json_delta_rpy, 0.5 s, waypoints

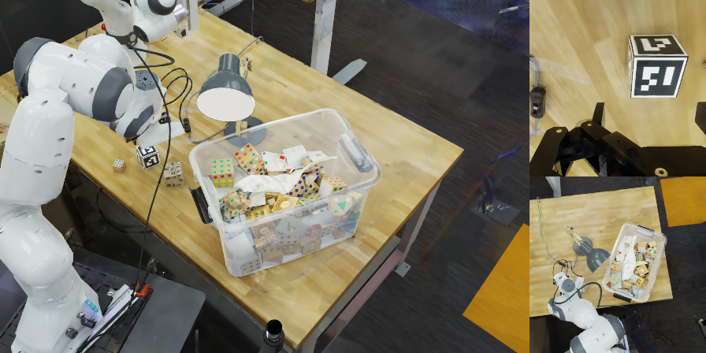R 580 98 100, 21 27 -94, -77 63 1, 87. Camera -336 -633 1281, 59 21 -78, 35 -94 0

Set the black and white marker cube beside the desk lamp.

{"arm": {"position": {"x": -25.8, "y": -5.3, "z": 18.0}, "rotation": {"roll": -1.7, "pitch": 0.4, "yaw": 0.0}}}
